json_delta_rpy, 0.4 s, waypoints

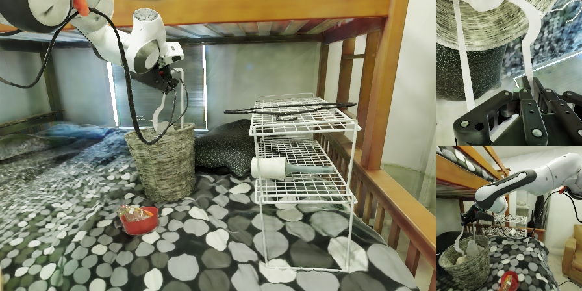R 701 504 402, 41 59 -69, -54 77 34, 10. Camera 222 -480 511, 57 76 -30, 80 -60 -1

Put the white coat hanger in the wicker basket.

{"arm": {"position": {"x": 23.3, "y": 9.9, "z": -32.2}, "rotation": {"roll": -0.4, "pitch": 3.5, "yaw": 1.3}, "grip": 0.00}}
